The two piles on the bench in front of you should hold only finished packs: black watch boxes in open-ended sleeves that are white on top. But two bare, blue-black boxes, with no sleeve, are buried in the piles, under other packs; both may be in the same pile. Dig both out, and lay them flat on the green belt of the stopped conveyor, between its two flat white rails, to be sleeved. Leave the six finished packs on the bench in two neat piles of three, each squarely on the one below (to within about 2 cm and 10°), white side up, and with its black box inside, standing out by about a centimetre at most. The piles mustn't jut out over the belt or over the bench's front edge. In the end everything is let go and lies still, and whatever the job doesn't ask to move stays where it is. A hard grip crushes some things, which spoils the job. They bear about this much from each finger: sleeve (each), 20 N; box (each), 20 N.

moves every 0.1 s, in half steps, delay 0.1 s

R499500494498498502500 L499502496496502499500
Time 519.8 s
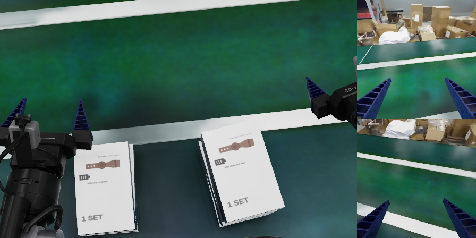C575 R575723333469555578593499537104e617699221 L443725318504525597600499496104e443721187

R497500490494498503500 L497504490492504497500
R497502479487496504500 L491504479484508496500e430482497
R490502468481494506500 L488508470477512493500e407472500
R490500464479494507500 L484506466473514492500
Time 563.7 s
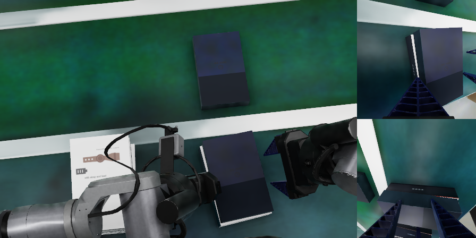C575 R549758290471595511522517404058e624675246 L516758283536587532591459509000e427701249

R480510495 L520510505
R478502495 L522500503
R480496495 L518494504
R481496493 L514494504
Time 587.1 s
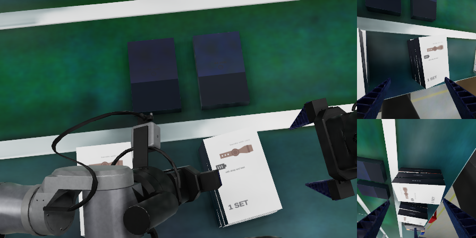C575 R557725291468595505525514404103e629651243 L506726280535587534590459512103e421687257

hold
hold
hold
hold
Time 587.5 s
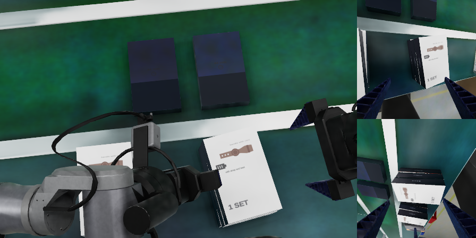C575 R557726291468595505525513404103e629651243 L506726280535587534590459512103e421687257

hold
hold
hold
hold
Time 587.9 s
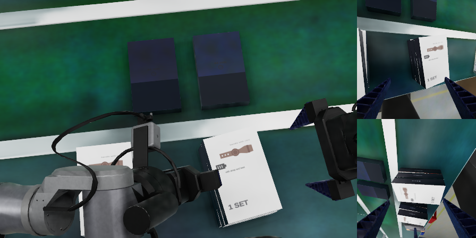C575 R557726291468595505525513404103e629651243 L506726280535587534590459512103e421687257

done
